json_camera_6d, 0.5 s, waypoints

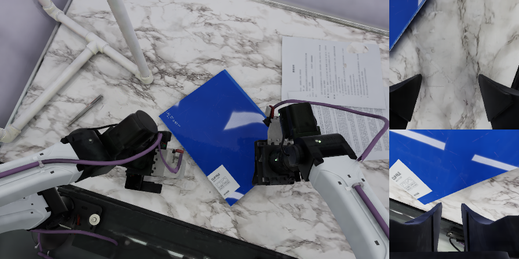R 167 124 681, -24 22 95, 97 3 24, 33. L -105 92 717, 52 29 80, -15 96 -25, 91. Camera 748, 0 -24 -97
{"right": {"position": [0.167, 0.124, 0.681], "rotation": [-0.021, -0.975, 0.221, 0.971, 0.033, 0.239], "gripper": 0.033}, "left": {"position": [-0.105, 0.092, 0.717], "rotation": [0.837, -0.006, -0.547, -0.154, 0.957, -0.246], "gripper": 0.091}}

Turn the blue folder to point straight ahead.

{"right": {"position": [0.206, 0.070, 0.690], "rotation": [-0.294, -0.930, 0.219, 0.946, -0.251, 0.204], "gripper": 0.023}, "left": {"position": [-0.088, 0.085, 0.718], "rotation": [0.857, -0.171, -0.485, 0.048, 0.965, -0.257], "gripper": 0.091}}
